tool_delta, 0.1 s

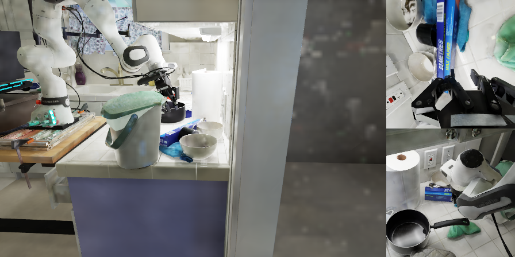R -97 271 1091, 34 93 -16, -82 37 44, 38. Camera 396, 0 32 95, 100 0 0

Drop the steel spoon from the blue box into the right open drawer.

R442441549485481508515
